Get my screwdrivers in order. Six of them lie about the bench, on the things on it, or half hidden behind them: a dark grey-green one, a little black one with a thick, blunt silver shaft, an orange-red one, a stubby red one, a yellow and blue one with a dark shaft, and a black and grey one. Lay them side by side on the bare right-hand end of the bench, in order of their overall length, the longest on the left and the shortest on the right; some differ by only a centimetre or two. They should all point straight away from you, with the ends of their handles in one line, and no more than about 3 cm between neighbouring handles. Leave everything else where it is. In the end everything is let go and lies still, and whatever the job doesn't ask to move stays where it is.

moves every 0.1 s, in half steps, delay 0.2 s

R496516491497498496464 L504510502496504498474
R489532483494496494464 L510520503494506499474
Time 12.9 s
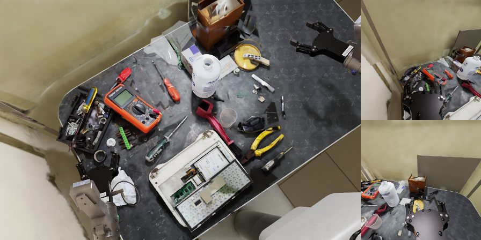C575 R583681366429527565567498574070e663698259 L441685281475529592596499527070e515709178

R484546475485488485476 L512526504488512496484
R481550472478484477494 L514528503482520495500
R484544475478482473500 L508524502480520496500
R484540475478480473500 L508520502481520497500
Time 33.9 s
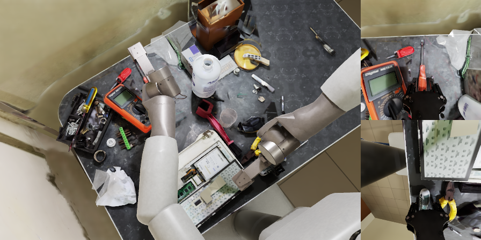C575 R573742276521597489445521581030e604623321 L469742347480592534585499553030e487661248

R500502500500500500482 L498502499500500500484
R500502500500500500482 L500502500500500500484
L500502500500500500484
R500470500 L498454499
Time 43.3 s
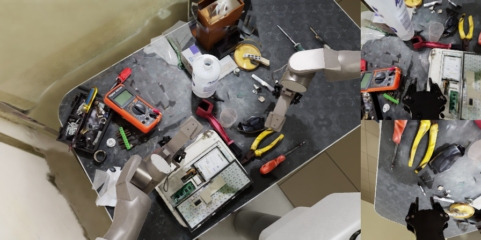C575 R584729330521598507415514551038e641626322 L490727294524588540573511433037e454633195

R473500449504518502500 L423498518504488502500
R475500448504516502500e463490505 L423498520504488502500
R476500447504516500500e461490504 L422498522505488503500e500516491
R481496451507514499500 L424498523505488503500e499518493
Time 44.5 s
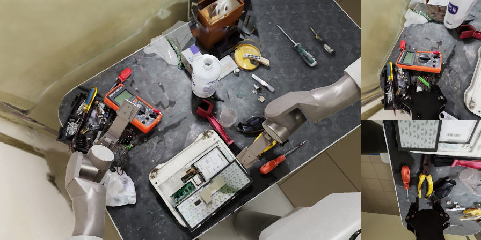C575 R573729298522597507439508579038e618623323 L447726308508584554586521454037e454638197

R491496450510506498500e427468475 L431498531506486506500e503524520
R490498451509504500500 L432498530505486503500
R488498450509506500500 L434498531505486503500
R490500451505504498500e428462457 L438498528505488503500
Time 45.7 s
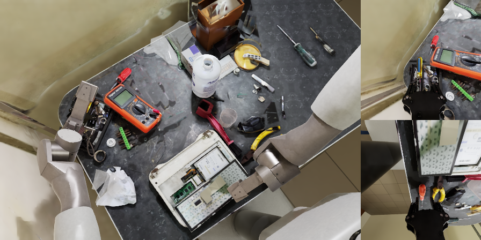C575 R569730277524596515446500584038e589610310 L418725321493580559591529471037e457644211

R502510496 L491506509e504516509
R500510496501502498500 L491506509502498501500e504516509
R502508496 L493508510
R498504499e500510504 L496504507
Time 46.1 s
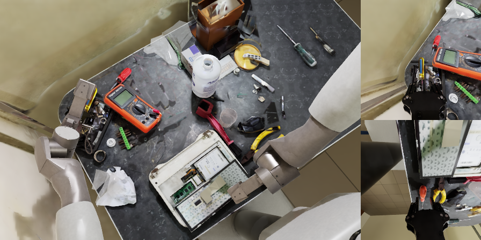C575 R570732276525596515446501584038e587611309 L416726323493580560591529472037e457645214

Re503508506
hold
hold
hold
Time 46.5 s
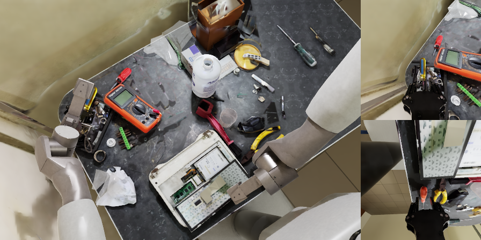C575 R570732275525596515446501584038e587613310 L415726324492580560591530472037e458647215

R506516506501498503500 L503516511
R514528512 L503528520
R522532510 L507532522
R517526507e512536520 L502526517
R512520507499498497500e513534518 L501518512
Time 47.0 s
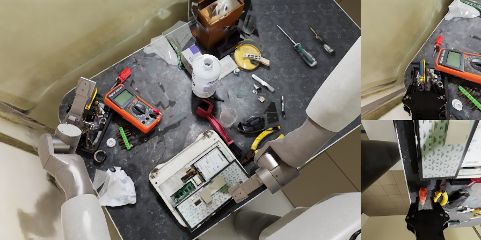C575 R571736277524596516446500584038e587616311 L416730327492580560591530472037e460649219

R508518502 L500514509498500499489
R504516500 L500512509498500499489
R505516503 L497512510500500500493
R505516503 L498514508
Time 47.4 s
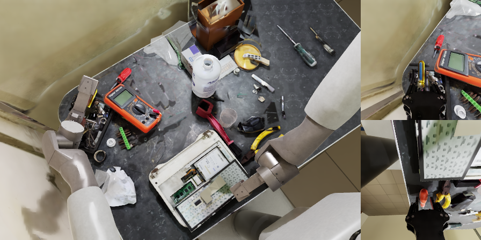C575 R573740278525596516445501584038e589621313 L416733329493580559591529472027e462651223

R505516503 L498514508
R505512503e510520510 L502512505
R503506504502500501470e510518510 L504508502500500500479
R501502498499500502470 L500502500500500500479
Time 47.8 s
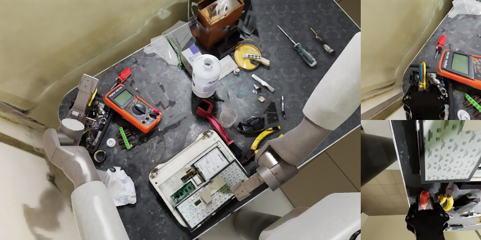C575 R574743279525596516445500583038e589623314 L416736331493580560591529472027e464653226

R502502496498500499481 L500500500500500500484
R501500498500500500484 L498500499500500500484
R500500500500500500484 L500500500500500500485
R500500500500500500484
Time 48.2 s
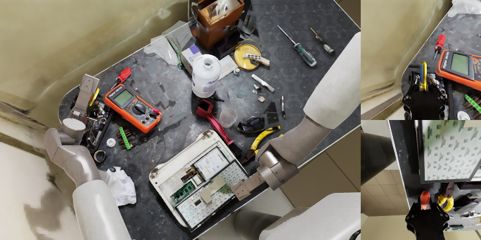C575 R574743279524596516445500584026e590625315 L416736331493580560591529472022e465654227

hold
hold
R500484500 L500468500
R500466500 L500434500
R499448506 L497398501
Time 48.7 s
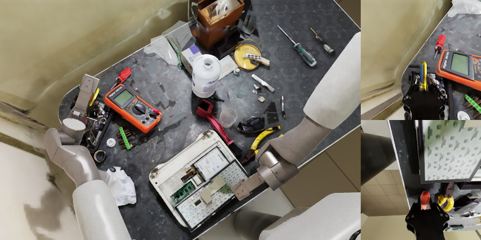C575 R574742278525596516445500584026e591623315 L416735331493580559592529472022e464651225

R500438513 L500386500
R504450527501498503490 L522406498
R505466537e537454499 L541432495502504501490
R512480541500496500490e531458496 L564462491501508498490
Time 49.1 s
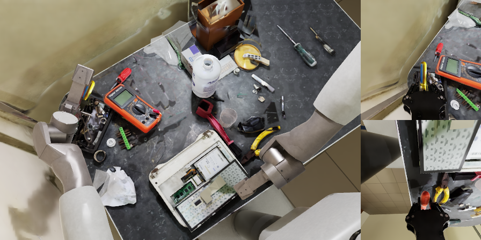C575 R575732281524596516444500583026e595616315 L417716331492580559592529472022e459643219

R512484550503494499490 L571472490501508498490e486496458
R515488549 L572480488499508497490e488504459
R516494547502496501490e529470497 L574486489502508496490
R516496547500494500490e522462489 L573494487501508498490
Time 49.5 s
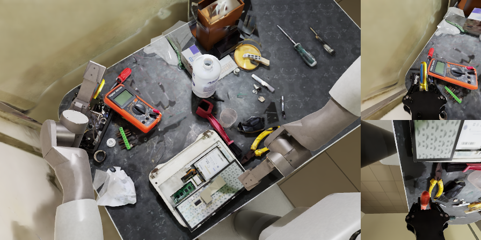C575 R577729289524596517442500581026e602610316 L431710328496580559590528468022e456640211

R517494550503494499490 L574498485499508497490
R515496549502494501490 L576498486499508497490
R515498549500492500490 L576498486499508497490
R518498548500494500490 L574498485498508499490
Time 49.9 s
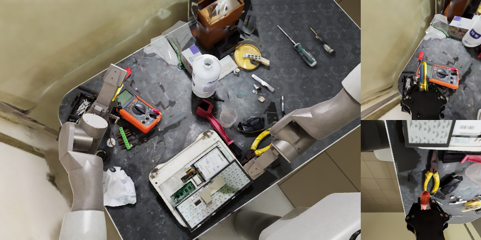C575 R579729298522596518437500578026e607605315 L445710326500581559589527463022e455640206

R515498549502494501490 L573498487500506500490
R515498549503492499490 L575498488501508498490
R515498549503492499490e549512515 L576500486499508497490
R515498549502492501490e565526523 L572500484499508497490e500518491
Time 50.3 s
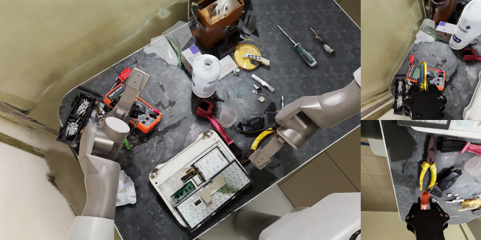C575 R583729307522596519432501573026e613603315 L460710324504581559587526458022e455641204

R516502542499492502490 L574498485499508497490e499520493
R514502542499490502490 L573498487499506497490
R516502542498490499490 L575498488501508498490
R516502542498490499490 L577498487500508500490
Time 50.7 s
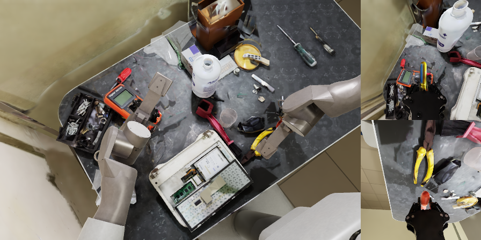C575 R585728316519596522426500567025e624606318 L474710321508581558586524454022e455643203

R515500544500490500490e562530508 L577500487498508499490
R516500542499488502490e563530504 L579498488499510497490
R514502542499488502490 L577498487499510497490
R516502542499488502490 L577500487499508497490
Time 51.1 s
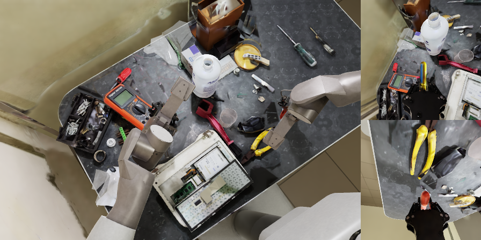C575 R588728325518596523419500559025e635611319 L489710318511582557583523450022e455645204

R519500544500486500490e555526495 L579500488500508500490
R519500544500486500490 L579500488498510499490
R516500542499486502490 L580498486499510497490
R521498545502484501490e550524491 L576498489501508498490
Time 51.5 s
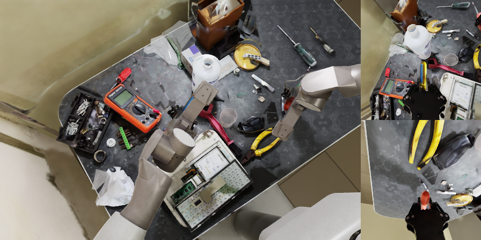C575 R591729333515596525413501550025e645615318 L504710315515582555581522445022e456647208

R521498545502484501490e552528487 L578500485499508497490
R519500542499486502490 L578498485499510497490
R520500543499484502490 L577498487498510499490e512498536
R524500544500482500490 L579498488498508499490e514492542
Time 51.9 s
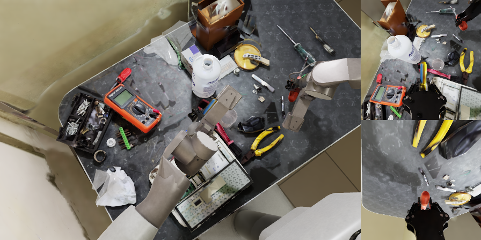C575 R595728342511596526407500538025e654619316 L518710313519582554578521441022e458650213

R524500544500482500490e545534483 L576498489500508500490
R524498544502482501490e546538482 L575498488500510500490
R523500542501482503490 L576500484498510499490
R524500540499482502490 L577498487499508497490e521488545
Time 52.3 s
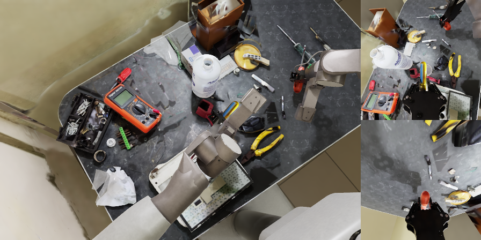C575 R599728351507596528403500523025e661623313 L533710311522583552575520437022e461650221

R525498543500480500490e534530482 L578498485499508497490e522478548
R527498544502480501490e535536480 L573498487501510503490
R527502539499480502490 L575500488500510500490
R529502538500478500490 L576500486498508499490
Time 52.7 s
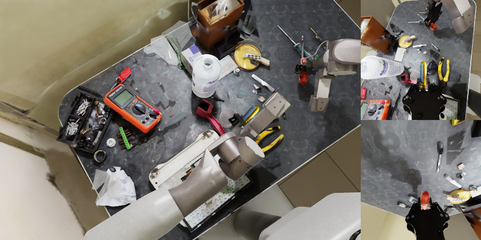C575 R604728359502596529400500507025e667628310 L548710308525583550572518434022e466650229

R530498541502478501490e523526483 L576500486498508499490e534480550
R531500539500478500490e523530483 L576498489501508498490e536472551
R529502536499478502490 L569500489502508501490
R529502536500478500490 L571502486499508502490
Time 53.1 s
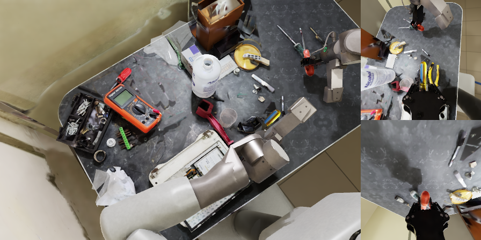C575 R609728367497596529401500489025e671632307 L564709305529582548569517430022e473650239

R530500537500478500490 L573500487498508499490
R528498537500478500490 L575502488498508499490e548490542
R529498538502478501490 L574504489498508499490e551488541
R528500537502478501490e504512497 L572508488500508500490
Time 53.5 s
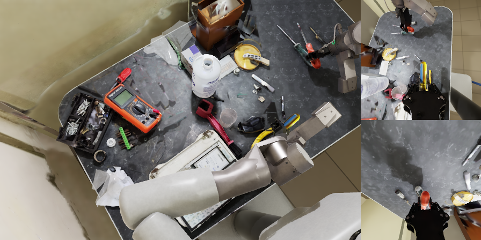C575 R614729373492596527404500471025e673634306 L578710302532583546566515426022e482649247

R530502534500478500490e500512500 L569512489500508500490
R529508531500478500490 L566528487498506499490
R529512531500478500490 L561540487
R524518531500480500490 L539558491
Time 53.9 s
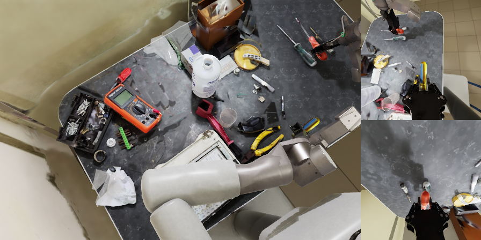C575 R619729380486596526411500454025e673635306 L592712300535583544562515423022e491650253

R527526530499486497490 L522570493
R519534519499492497490 L505578496e511560488
R509534509 L503572495e507564483
R504532502 L501564494
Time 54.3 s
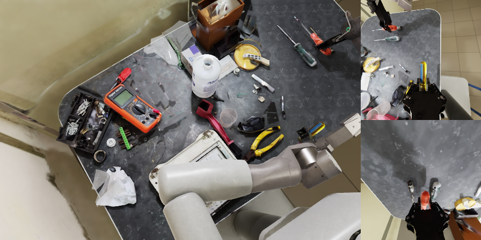C575 R623733386484596524417500445025e670636309 L598724300535582545561516423022e498656255

R504526502 L496552498
R503522499 L496540500
R501518498 L496532498e500538482
R500514500 L496526498e500542479
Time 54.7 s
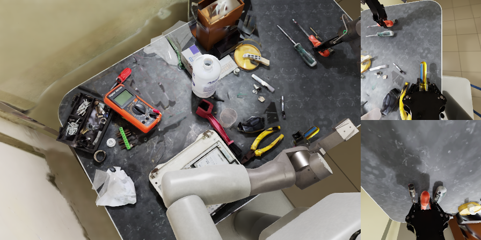C575 R624738386484596524417500445025e668636310 L598734299535583544561515422022e499665253

R500510500 L499524497
R500510500 L497518501
R500510500 L497518501
R500510500e501512498 L498518499e500522487
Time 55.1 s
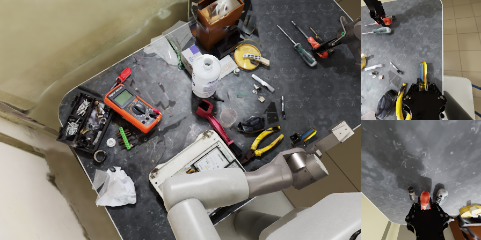C575 R624741386484596524417500444025e667637311 L598738299535583544561515422022e499670250

R500508500e503512499 L498518499e501526485
R500506500 L498512499
R503502499500500500514 L497506501500500500518
R502500501502500501507 L496502503500500500518
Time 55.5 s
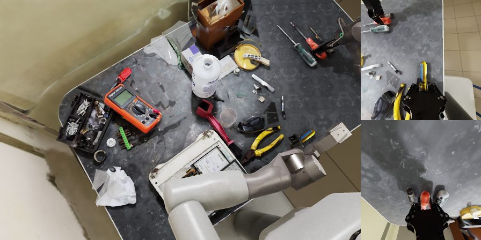C575 R624742386484596524417500444025e667638311 L598741299535583543561514422022e499673249

R501498503502500501505 L496502503499500502515
L495502502e498508495
Le498508495
hold
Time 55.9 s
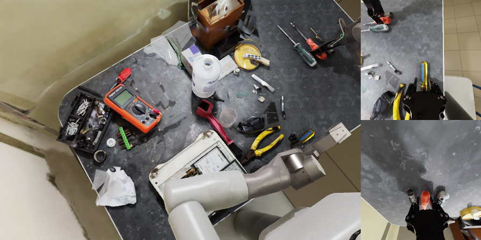C575 R624742386484596524417500444033e667639311 L598741299535583543561515422039e499673249

hold
hold
R500488500 L502470496
R500476500 L506440494
R499468502 L512420495
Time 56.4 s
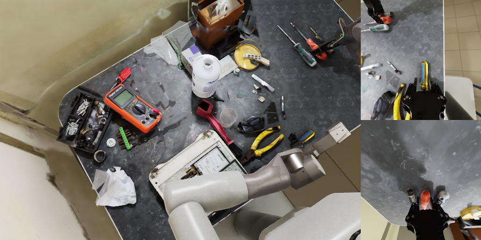C575 R624742386484596524417500444033e668638311 L597740298534584542561514422039e499673248

R499478502 L508448498
R497476501 L505448498
R499468497 L497440494
R496462491498506499504 L475434500e469452511
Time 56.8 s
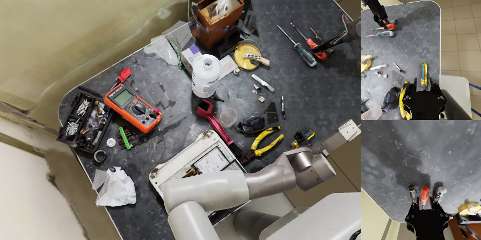C575 R624737386484596524417500444033e670637309 L598729297534584542561514422039e498670249

R493466483496510498500 L452448504e450438505
R487474473492514498500 L430468513505498503500
R488482467490516497500 L427480509505496503500
R488486467493516496500 L426488508e440454477
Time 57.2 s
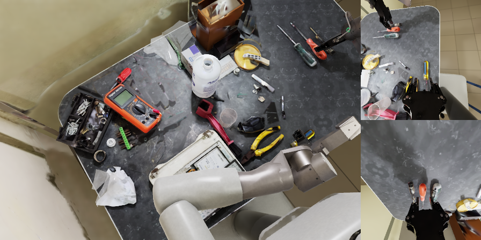C575 R624731382488597522413500450036e672636307 L590719297534583543561515422039e491663249

R489490465493518496500 L426492508503496504500e441448475
R488494462490518497500 L419496511503496506500
R489496460490518497500 L424500507
R489498460490518497500 L421500508503496504500
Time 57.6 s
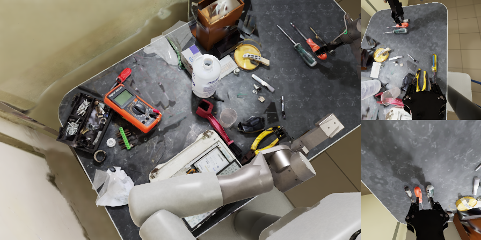C575 R622729375493598517407500463036e672636307 L576717299532583545563517424039e480656243

R489500460490518497500 L422500506503494504500e453460461
R490500463490518497500 L425500505503496504500e457456461
R490500463490516497500 L421500508503496506500
R491500461489518499500 L421502508502494505500
